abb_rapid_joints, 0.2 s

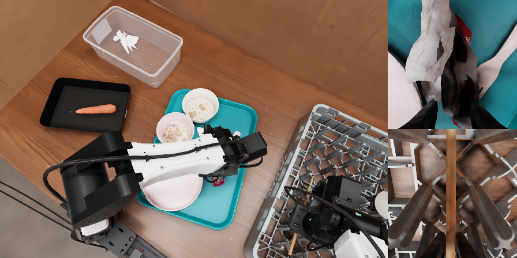R joints 11 97 61 -53 0 6, 293 -197 74, 5 1 -100, 7 -100 -1, 7. L joints -33 110 73 -51 -10 -70, 306 76 61, 11 11 -99, 60 -80 -2, 25. Camera 133 27 773, 31 21 -93, 55 -84 -1
T_ROB_R: MoveAbsJ [11.1,97.4,61.2,-53.1,-0.1,6.2], vmax, fine, tool0;
T_ROB_R: g_MoveTo 7.1;
T_ROB_L: MoveAbsJ [-32.7,109.8,73.1,-51.3,-9.6,-70.0], vmax, fine, tool0;
T_ROB_L: g_MoveTo 25.3;

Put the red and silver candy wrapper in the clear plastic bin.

T_ROB_R: g_MoveTo 2.8;
T_ROB_L: MoveAbsJ [-32.5,111.6,72.3,-51.2,-9.7,-69.8], vmax, fine, tool0;
T_ROB_L: g_MoveTo 26.1;
